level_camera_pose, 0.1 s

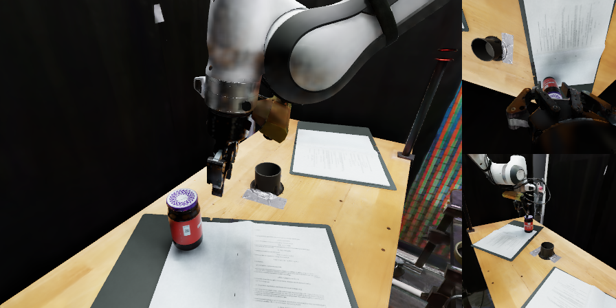R -21 299 406, -12 99 5, -26 1 -97, 58. Camera 474, 0 50 87, 100 1 0
R495575351488599505474501403058

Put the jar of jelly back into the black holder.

R484577351490599505457500410070
